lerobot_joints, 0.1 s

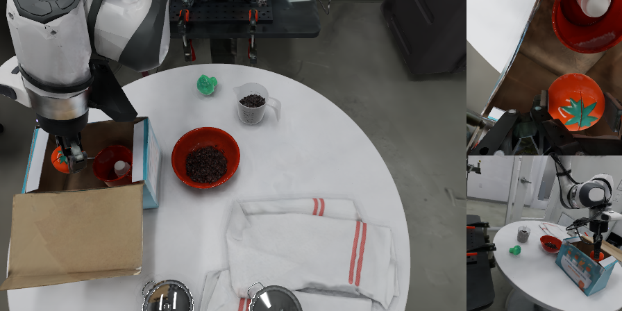R joints -1 39 -23 -109 -8 160 46, 628 -297 155, 14 -35 -93, 84 54 -8, 54. Camera 894 30 685, -45 0 -89, 0 100 0
{"j1.pos": -0.7, "j2.pos": 39.4, "j3.pos": -23.3, "j4.pos": -108.6, "j5.pos": -7.5, "j6.pos": 159.8, "j7.pos": 45.8, "grip.pos": 65}

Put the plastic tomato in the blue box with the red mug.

{"j1.pos": -3.5, "j2.pos": 45.4, "j3.pos": -21.4, "j4.pos": -104.6, "j5.pos": -7.4, "j6.pos": 163.4, "j7.pos": 44.5, "grip.pos": 18}
